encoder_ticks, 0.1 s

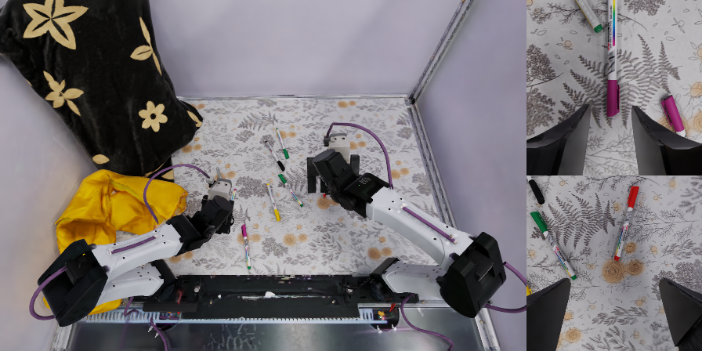R joints 39 70 52 -32 29 26, 281 -166 169, 75 -3 -66, 2 -100 6, 83. L joints -49 63 23 -11 -23 -27, 211 155 56, 69 -16 -70, -23 -97 0, 37. Camera -170 11 972, 50 2 -87, 0 -100 -2
2489,2845,2639,1681,2382,2340,83,1496,2770,2312,1921,1789,1737,37

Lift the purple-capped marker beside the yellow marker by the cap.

2489,2845,2639,1681,2382,2340,83,1496,2791,2294,1958,1792,1736,36
